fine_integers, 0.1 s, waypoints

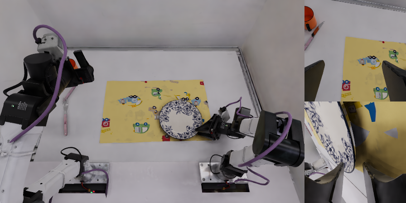R 189 -222 24, 39 72 -58, -30 -49 -82, 29. L 284 266 368, 92 -2 -38, 6 -98 18, 91. Camera -111 12 851, 49 0 -87, 0 -100 0
18864,-22160,2449,-21214,5695,-2726,2923,28404,26625,36848,25076,2198,16782,9100

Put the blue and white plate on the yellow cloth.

19359,-21447,2233,-21161,5694,-2882,2863,28406,26626,36857,25073,2198,16786,9100
